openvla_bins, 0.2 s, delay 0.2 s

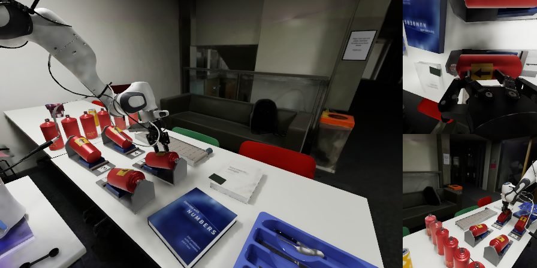R -199 88 850, 23 94 26, -82 5 56, 67. Camera 570, 2 -91 -41

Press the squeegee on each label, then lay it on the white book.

155 122 116 121 91 121 196
